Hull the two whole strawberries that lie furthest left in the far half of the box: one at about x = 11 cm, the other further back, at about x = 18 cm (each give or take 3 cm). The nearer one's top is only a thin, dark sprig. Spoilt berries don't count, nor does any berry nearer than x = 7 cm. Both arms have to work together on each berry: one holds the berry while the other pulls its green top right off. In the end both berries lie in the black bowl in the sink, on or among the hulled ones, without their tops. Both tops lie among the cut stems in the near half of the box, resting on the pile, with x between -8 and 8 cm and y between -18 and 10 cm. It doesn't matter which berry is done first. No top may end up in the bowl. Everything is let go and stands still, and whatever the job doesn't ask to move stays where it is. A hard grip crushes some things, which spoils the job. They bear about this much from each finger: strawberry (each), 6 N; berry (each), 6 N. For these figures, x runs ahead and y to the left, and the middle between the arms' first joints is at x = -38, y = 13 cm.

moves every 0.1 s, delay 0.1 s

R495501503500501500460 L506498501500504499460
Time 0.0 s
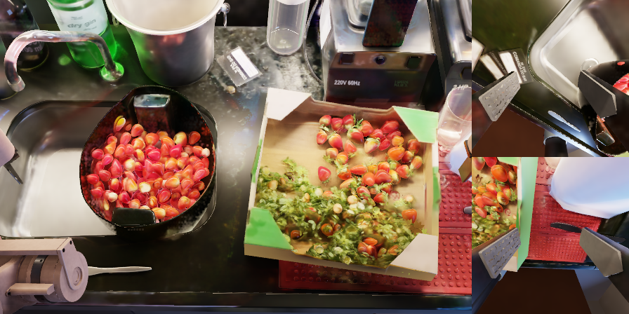C563 R605691344501600499600499505082e635656306 L393705341497600502573500569082e419672297

R489500508501502500460 L510494504500509498460
R475501515501503500473 L525488508500518494474
R464502522501504501486e481488516 L537483511501526492486
R453503528501506501494e473485520 L547478513503532490494
R447503531501506500500 L555476514504537488500
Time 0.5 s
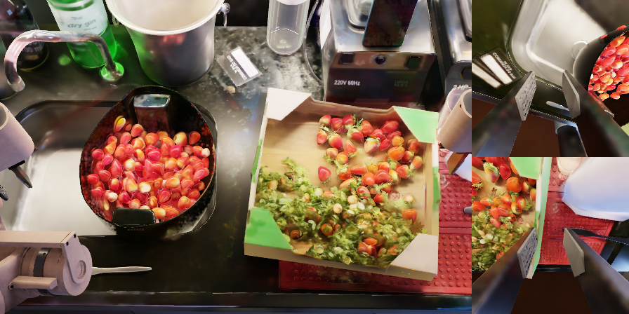C563 R596693348501600499600499500035e630655309 L403701343506600501587494549035e421669299

R443504531501506500500 L558477515506539487500
R441504531501507500500 L560478514508539487500
R441503531501507501500 L561481513511538486500e500493505
R441503531501507501500 L563484512512538486500e495498504
R442503530501507500500 L561489509514538487500
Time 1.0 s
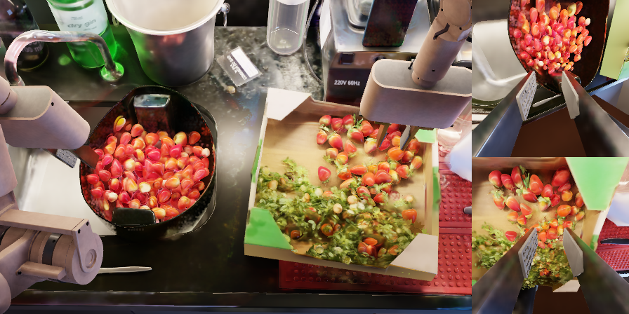C563 R565698364501600499599499484034e603649318 L438690351533594501591468472034e426661304

R444503529501506500500 L561492508516536487500
R456508523500506501500 L563495506517534486500
R467512516500505501500 L563498505518533486500e486509498
R482513509501503500500 L563500504520533486500e480512498
R494512504501502500500 L560502504522532487500
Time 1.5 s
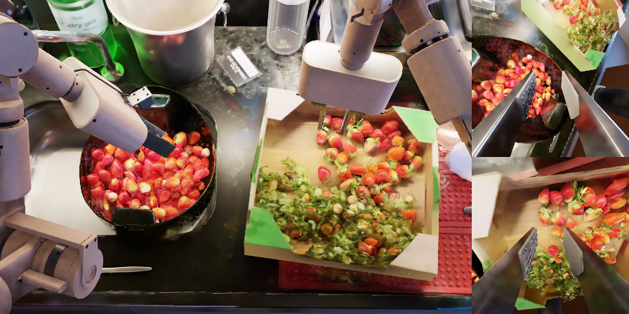C563 R542703374500600499596500473034e582640321 L472686356556583501543471414034e425663303

R500506502 L553502504520526488500
L547501503518521490500e489504501
R500498503 L532501502512514493500e483501504
R500498503 L517502502508509496500
R500498502 L506501501504504499500
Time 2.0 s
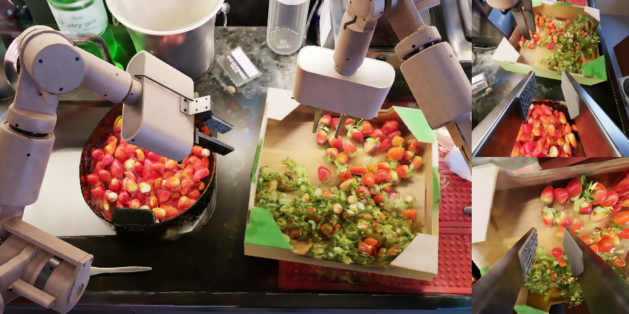C563 R541706374500600499596500471034e581640320 L496686358570571500502498400034e420666303

Le494499503
Le493499503
L498500502
hold
hold
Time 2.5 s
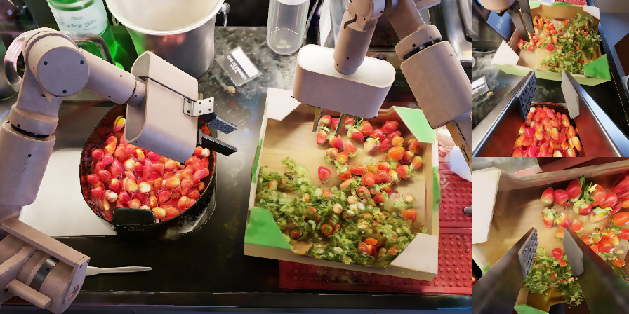C563 R541706375500600499596500471034e580641320 L497687358570571500500499400034e419666303

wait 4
R497505499500504500495
R494510498500508500495
R490517496500512500500
R488522494500515500500
R491520495499510500500
R495517497499504500500
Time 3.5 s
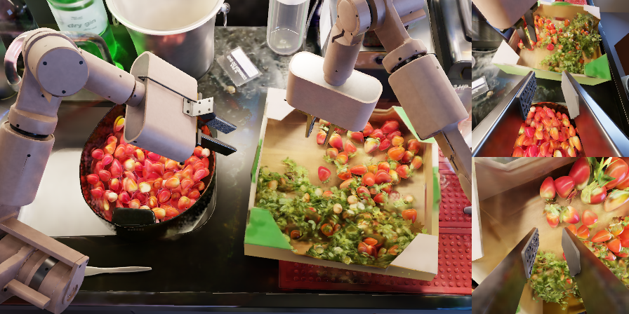C563 R538713373500600500588500453030e578644318 L497687358570571500500499400034e419666303

R497515498
R499516499
R503512502
R505507504
R506503506
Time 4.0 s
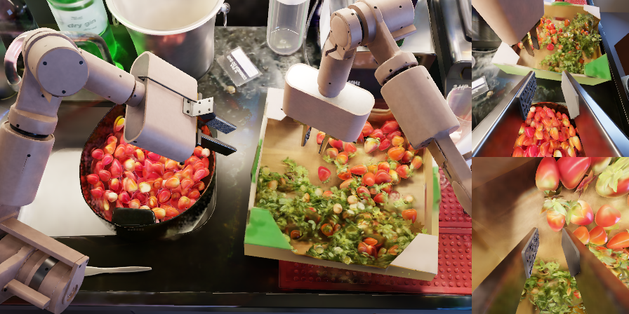C563 R537720373500600499587499451030e577645317 L497687358570571500500499400034e419666303

R507500508
R506499508
R505500507
R502500504
hold
